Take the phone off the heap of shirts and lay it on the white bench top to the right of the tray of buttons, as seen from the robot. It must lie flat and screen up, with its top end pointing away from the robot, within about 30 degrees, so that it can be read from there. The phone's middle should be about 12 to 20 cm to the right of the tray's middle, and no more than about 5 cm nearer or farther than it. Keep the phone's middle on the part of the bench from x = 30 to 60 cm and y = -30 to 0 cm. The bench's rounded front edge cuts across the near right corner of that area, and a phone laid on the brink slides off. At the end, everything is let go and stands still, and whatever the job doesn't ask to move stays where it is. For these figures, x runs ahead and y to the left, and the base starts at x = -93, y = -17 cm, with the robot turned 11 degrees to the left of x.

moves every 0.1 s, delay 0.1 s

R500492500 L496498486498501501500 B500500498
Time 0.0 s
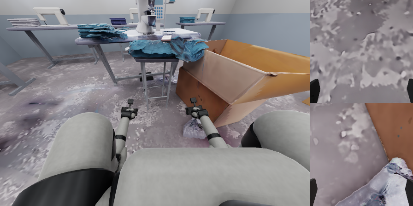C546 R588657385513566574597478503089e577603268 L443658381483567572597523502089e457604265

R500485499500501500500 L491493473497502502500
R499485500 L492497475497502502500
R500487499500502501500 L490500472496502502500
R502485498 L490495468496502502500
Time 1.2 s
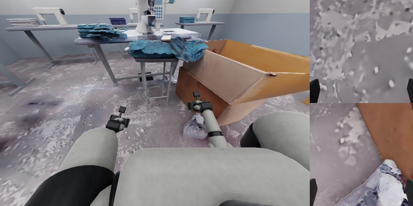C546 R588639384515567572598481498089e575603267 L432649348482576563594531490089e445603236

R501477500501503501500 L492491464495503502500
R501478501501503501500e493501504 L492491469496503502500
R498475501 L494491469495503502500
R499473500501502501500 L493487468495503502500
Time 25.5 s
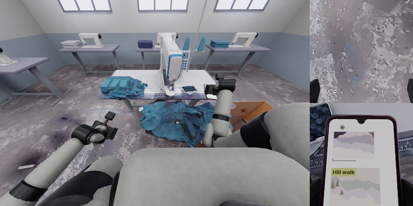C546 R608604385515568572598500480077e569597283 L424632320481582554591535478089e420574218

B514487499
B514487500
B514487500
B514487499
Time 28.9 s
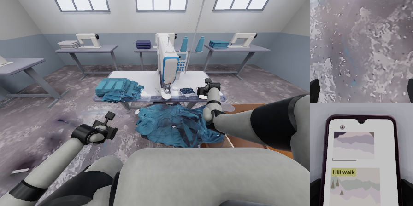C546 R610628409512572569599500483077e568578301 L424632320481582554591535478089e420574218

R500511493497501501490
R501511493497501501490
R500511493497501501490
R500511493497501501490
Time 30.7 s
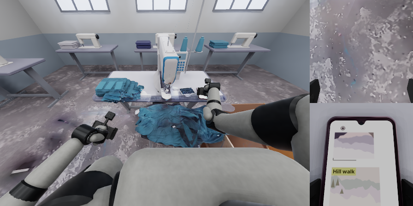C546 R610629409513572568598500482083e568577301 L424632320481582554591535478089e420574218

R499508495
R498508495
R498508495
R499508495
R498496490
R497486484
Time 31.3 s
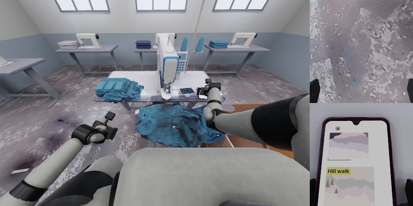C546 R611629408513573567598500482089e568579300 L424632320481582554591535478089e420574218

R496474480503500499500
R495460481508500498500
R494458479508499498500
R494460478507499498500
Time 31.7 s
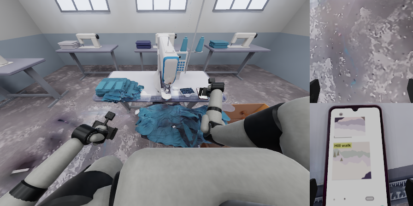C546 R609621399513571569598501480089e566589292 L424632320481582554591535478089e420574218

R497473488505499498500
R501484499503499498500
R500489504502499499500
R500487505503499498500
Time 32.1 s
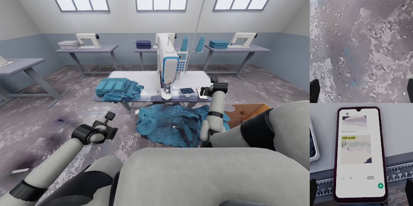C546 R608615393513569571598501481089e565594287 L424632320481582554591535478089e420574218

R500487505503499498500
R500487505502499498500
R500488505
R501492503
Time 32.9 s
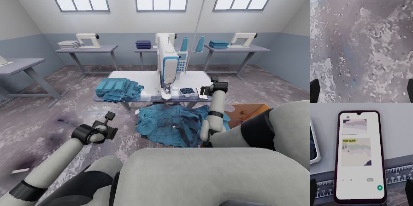C546 R608614394514568572598500481089e565594287 L424632320481582554591535478089e420574218

hold
hold
hold
hold
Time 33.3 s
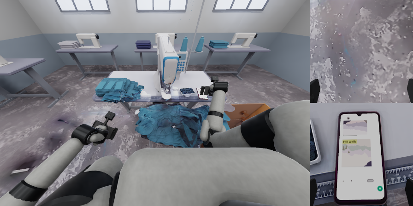C546 R608614394514568572598500481089e565594287 L424632320481582554591535478089e420574218

hold
hold
hold
hold
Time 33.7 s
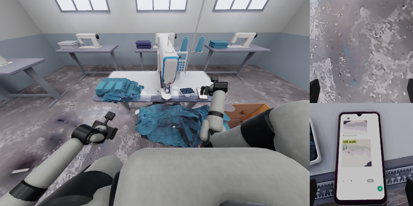C546 R608614394514568572598500481089e565594287 L424632320481582554591535478089e420574218

hold
hold
hold
hold
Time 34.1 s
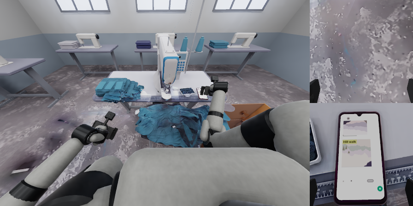C546 R608614394514568572598500481089e565594287 L424632320481582554591535478089e420574218

done
